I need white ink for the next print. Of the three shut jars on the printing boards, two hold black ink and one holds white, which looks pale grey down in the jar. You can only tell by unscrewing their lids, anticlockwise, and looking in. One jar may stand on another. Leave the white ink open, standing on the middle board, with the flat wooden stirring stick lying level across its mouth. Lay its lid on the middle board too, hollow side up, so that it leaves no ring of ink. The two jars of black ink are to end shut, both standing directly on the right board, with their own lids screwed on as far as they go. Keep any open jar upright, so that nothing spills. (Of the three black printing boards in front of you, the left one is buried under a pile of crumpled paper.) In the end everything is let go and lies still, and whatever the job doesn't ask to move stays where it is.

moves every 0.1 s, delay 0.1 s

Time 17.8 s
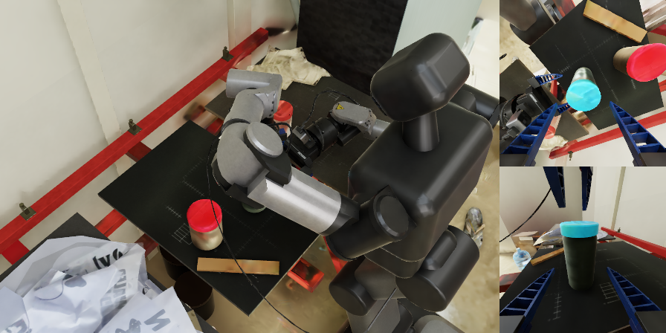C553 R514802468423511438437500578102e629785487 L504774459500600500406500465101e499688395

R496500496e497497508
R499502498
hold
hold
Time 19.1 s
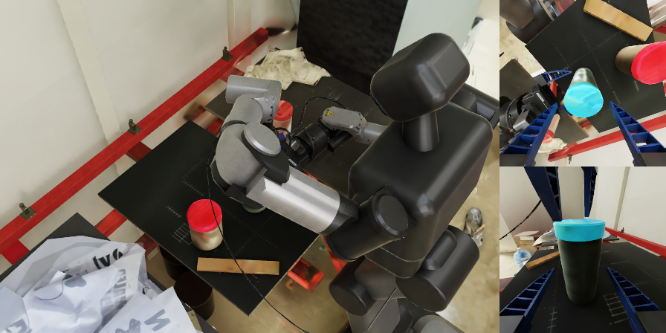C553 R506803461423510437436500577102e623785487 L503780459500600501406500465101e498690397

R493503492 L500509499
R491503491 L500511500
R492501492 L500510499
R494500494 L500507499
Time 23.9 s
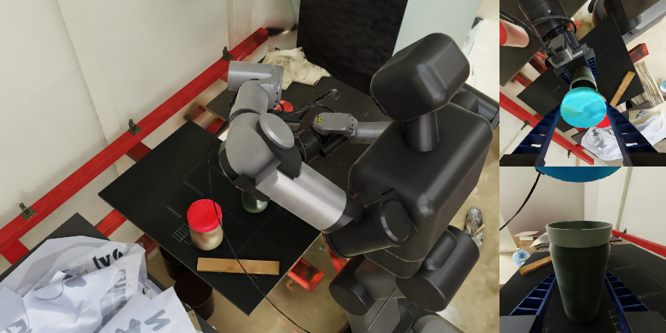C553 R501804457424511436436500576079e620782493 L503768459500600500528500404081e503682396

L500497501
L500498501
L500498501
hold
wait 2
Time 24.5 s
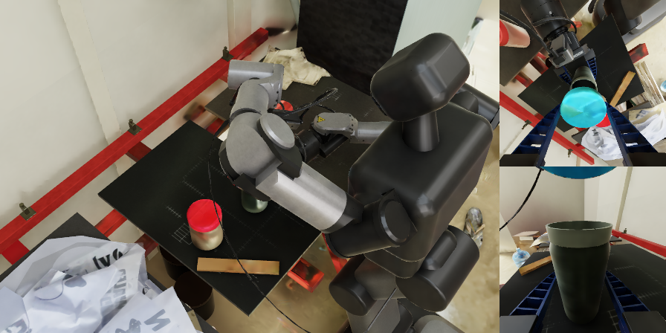C553 R501804457424511436436500576079e620782493 L503768459500600500528500404081e503682396

hold
L500506500
L500512500
L500517499
L500517498
L500516498
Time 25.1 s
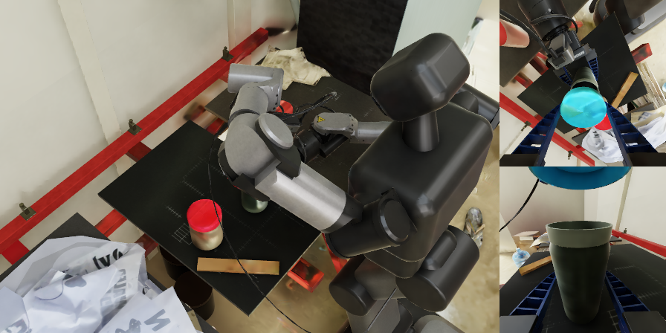C553 R501804457424511436436500576079e620782493 L503772460500600501528501404081e503683397

L500514498
L500513498
L500512499
L500512499
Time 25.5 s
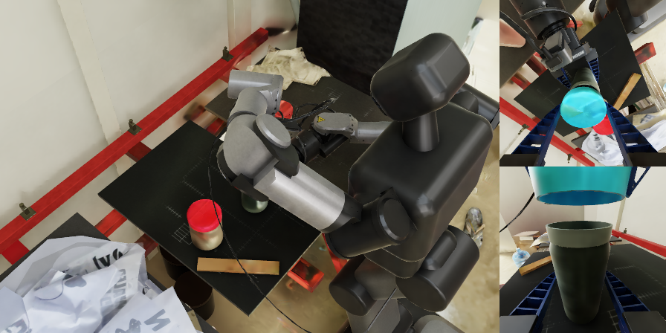C553 R501804457424511436436500576079e620782493 L503776460500600501528501404081e502684398

L501511498
L500510498
L500509498
L500508499
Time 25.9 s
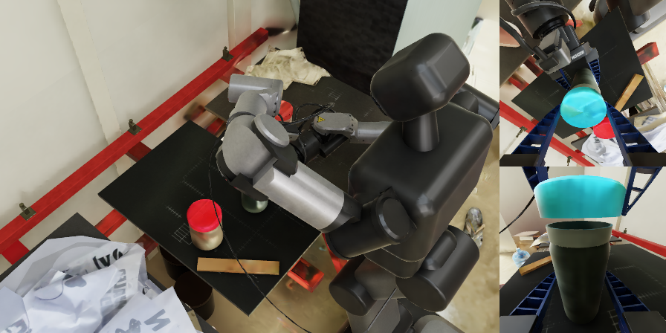C553 R501804457424511436436500576079e620782493 L503779460500600500528501404081e501686398

L501507499e495508500
L500507499e494509499
L501507500
L501505500
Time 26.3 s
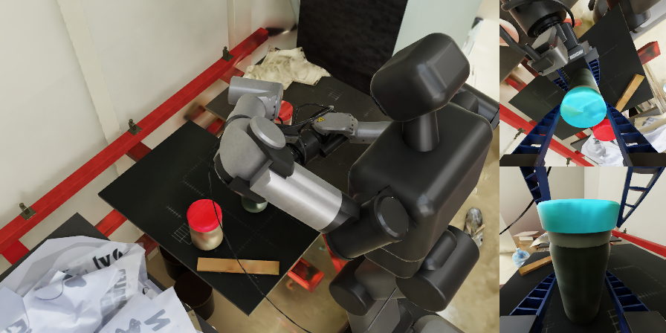C553 R501804457424511436436500577079e620782493 L503782459499600500528500404081e500688399

L500505500
L500505500
L500505500
L501506500
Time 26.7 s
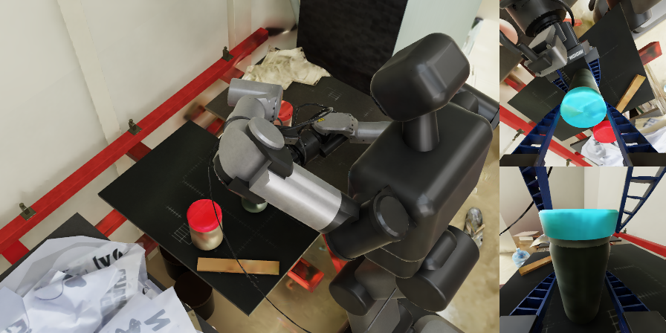C553 R501804457424511436436500577079e620782493 L503783459500600500528500404081e500688399

L501506500
L500505500
L500505500500503499490e495508499
L501505500500506500490e494509499
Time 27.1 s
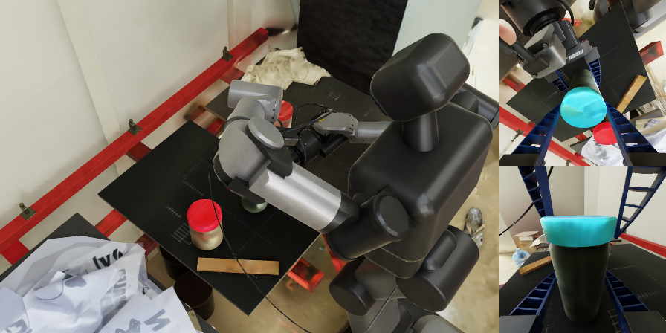C553 R501804457424511436436500577079e620782493 L503784459500600500527500404081e499689399

L501503500500512500490
L501502500500518500490
L501501500500520499490
L501501500500520499490
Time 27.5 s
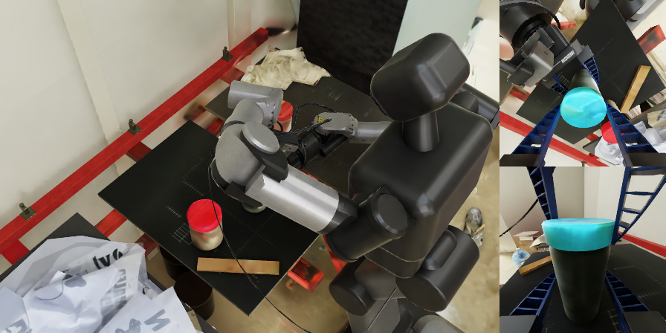C553 R501804457424511436436500577079e620782493 L503785459500600500503500400081e498692398

L500501500500519500490
L500501500500519500490
L501500500500520500490
L501500500500520500490
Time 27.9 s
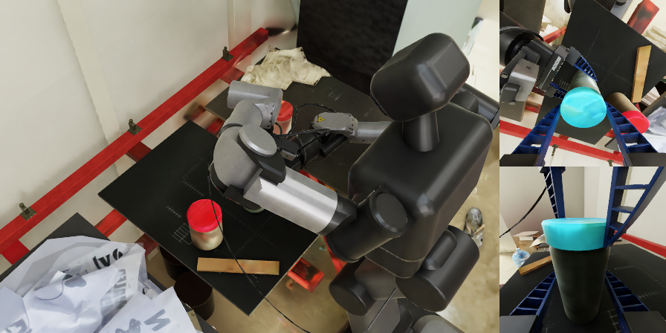C553 R501804457424511436436500577079e620782493 L503785459500600500478500402081e497693398

L501501500500534500490
L501501500500549500490
L500500500500553499490
L500500500500552499490
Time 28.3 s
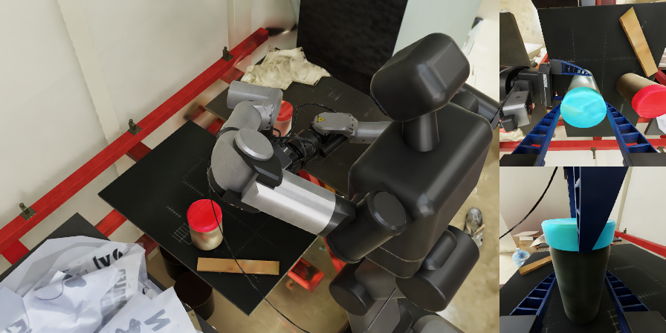C553 R501804457424511436436500576079e620782493 L503785459500600500428500431081e495695397

L500500500500536500490
L500500500500522500490
L500500500500515500490
L500500500500512500490e502495501
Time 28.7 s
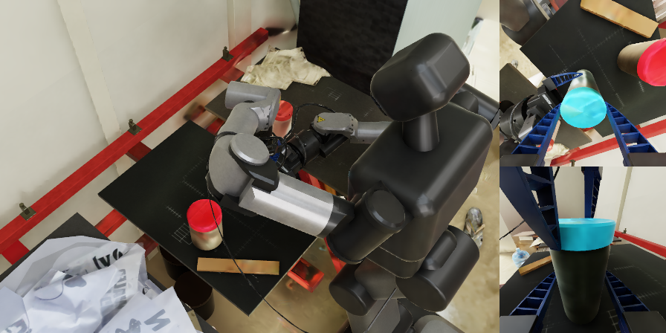C553 R501804457424511436436500577079e620782493 L503785459500600500404500471081e494697397

L500500500500507501490e503494501
hold
hold
hold
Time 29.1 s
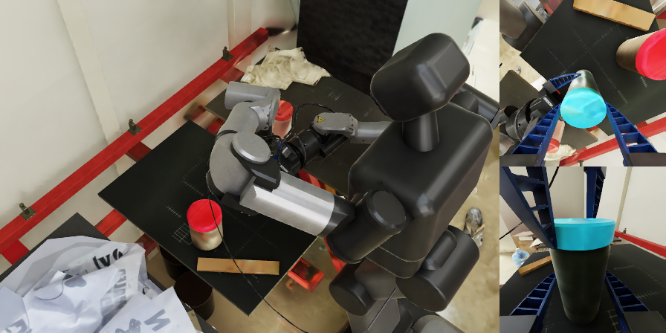C553 R501804457424511436436500577079e620782493 L503785459501600500403501478081e495696397

hold
hold
hold
hold
hold
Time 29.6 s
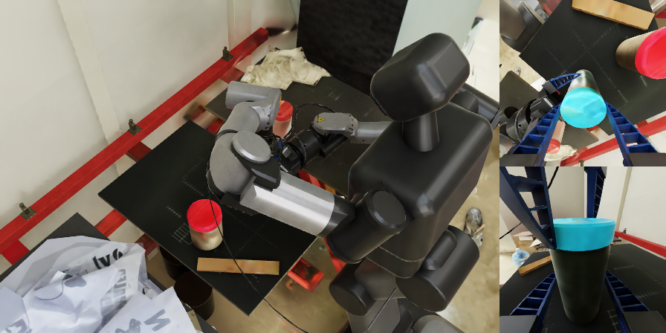C553 R501804457424511436436500577079e620782493 L503785459500600500402500479081e495696397

L500500500500500500522
L500500500500500500522
L500500500500499499518
hold
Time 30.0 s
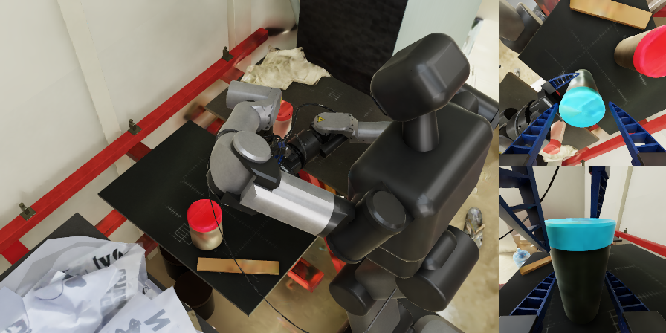C553 R501804457424511436435500576079e620782493 L503785459499600500402499480099e495696397

hold
hold
hold
L500480500
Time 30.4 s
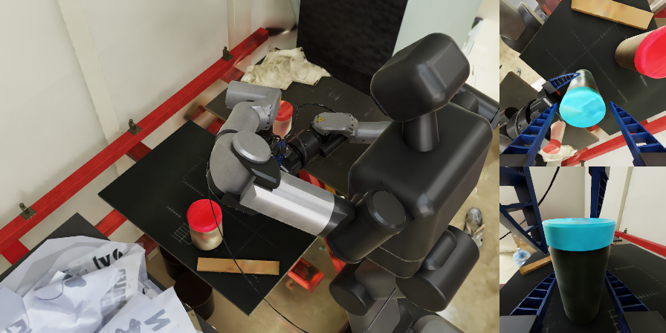C553 R501804457424511436435500576079e620782493 L503785459500600500402500480101e495696397

L500459500
L501448495
L504450487
L503470490e509479487
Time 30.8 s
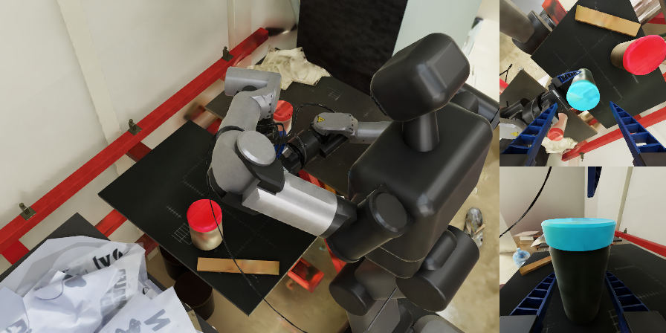C553 R501804457424511436435500576079e620782493 L504770457501600499402501479101e497691394

L501489499e507487496
hold
hold
hold
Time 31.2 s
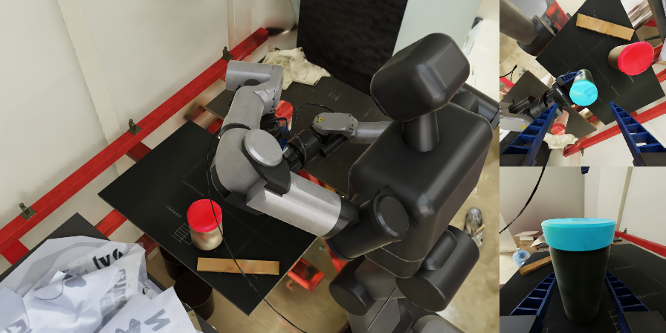C553 R501804457424511436436500576079e621782493 L504765455500600500402500479101e499687391

hold
R506487505500502500490
R513474511500504500490
R522476516499506501490
R526486519499507502490
R529496524499508501490
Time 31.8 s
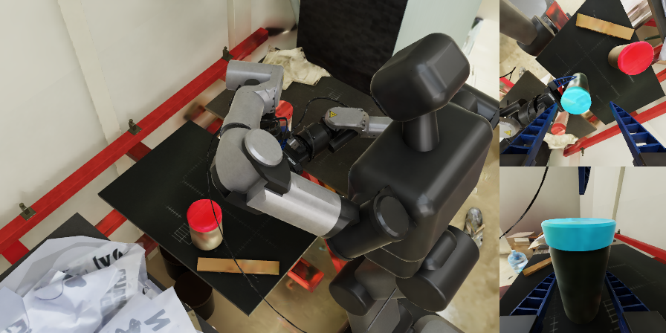C553 R507799462420512441441500581079e629781495 L504765455500600500402500479101e499686391

R519494517499506501490
R518493516499506501490
R523493519499507501490
R528495524500509501490
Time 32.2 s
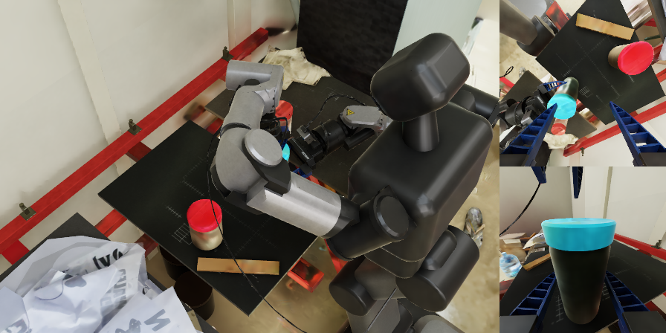C553 R516799470414512449449501586079e642780494 L504765455500600500402500479101e499686391

R519495516500506501490e523498488
R519494515499506501490e521498486
R523493520499508502490
R527494524499509501490
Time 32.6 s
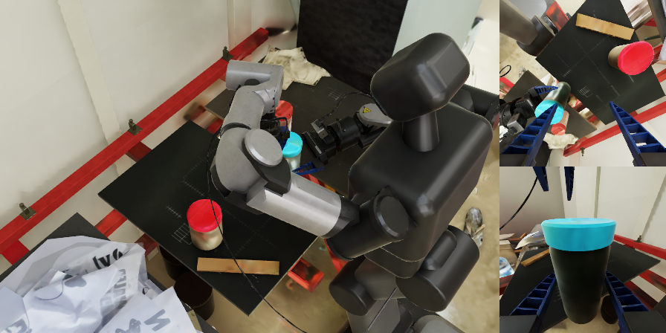C553 R527799479409511460460500592079e654778488 L504765455500600500402500479101e499686391

R519495517499506501490
R518495517500506501490
R521494522499507501490
R525494527499509501490
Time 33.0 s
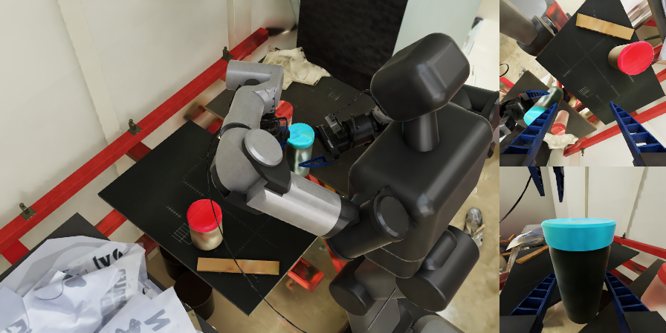C553 R534799486406512468468500595079e661776484 L504765455500600500402500479101e499686391

R517495518500506501490
R514495519500506501490
R514493525499508502490
R517494533500510501490
